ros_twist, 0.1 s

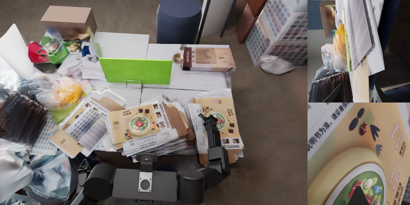R 566 -463 94, 75 -23 -62, 46 -49 74, 0. L 185 463 52, 94 24 -24, -23 -6 -97, 32. Camera -101 -35 1410, 51 2 -86, 5 -100 1

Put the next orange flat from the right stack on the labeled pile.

right_twist: {linear: {x: -0.012, y: 0.005, z: -0.045}, angular: {x: 0.05, y: 0.04, z: 0.01}}
right_gripper: {position: 0.000}
left_twist: {linear: {x: 0.000, y: 0.000, z: 0.000}, angular: {x: 0.00, y: 0.00, z: 0.00}}
left_gripper: {position: 0.034}
